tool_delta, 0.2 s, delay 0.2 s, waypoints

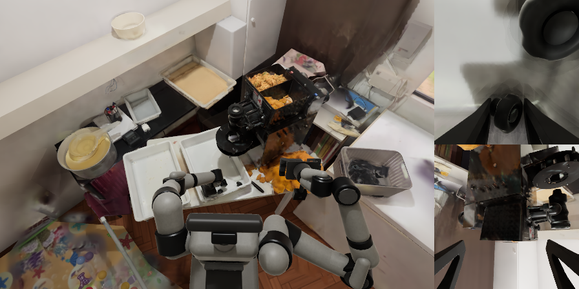R 270 763 417, 5 63 77, -100 2 5, 89. L -96 1304 505, -23 97 -10, 35 -2 -94, 35. Camera 1324, -2 84 54, 100 2 0

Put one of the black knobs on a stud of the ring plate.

L536462475514500544494
